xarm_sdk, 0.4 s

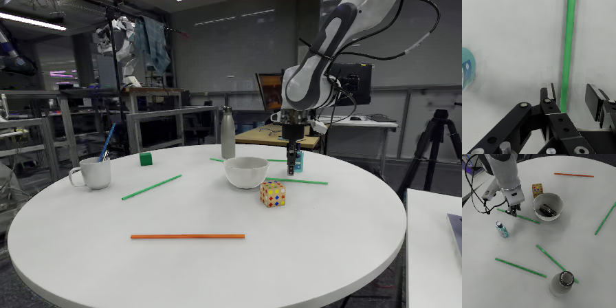R 496 -143 41, 0 0 -100, -35 94 0, 38. Camera 199 598 299, 58 -77 -24, -80 -60 -2
arm.set_servo_cartesian([495.6, -143.5, 40.7, 179.9, 0.3, -159.5])
arm.set_gripper_position(366)

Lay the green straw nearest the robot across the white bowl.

arm.set_servo_cartesian([498.2, -144.2, 25.3, 179.9, 0.2, -159.4])
arm.set_gripper_position(365)
